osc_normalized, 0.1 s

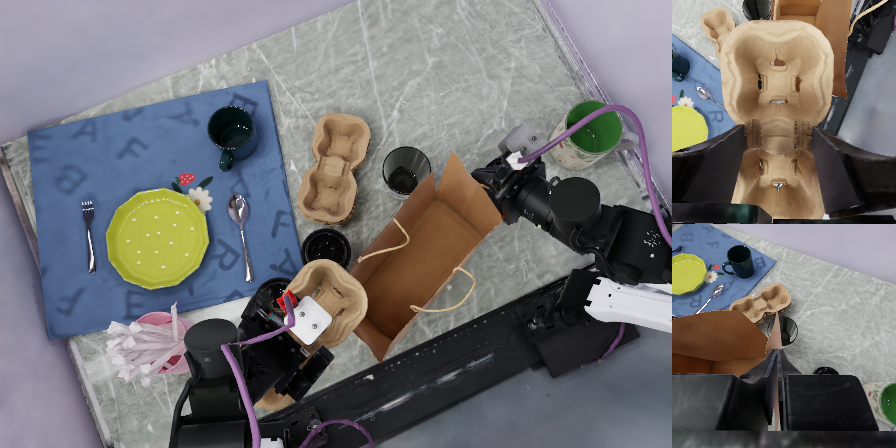R 240 -162 353, 86 34 -38, 37 -93 0, 3. L 138 167 388, 31 -73 -61, -92 -40 2, 70. Camera 66 139 1309, 20 -8 -98, -42 -91 -1

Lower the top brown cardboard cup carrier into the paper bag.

[0.000, 0.000, 0.000, 0.000, 0.000, 0.000, 0.96, -0.055, -0.024, -0.016, 0.036, 0.023, -0.022, -0.27]
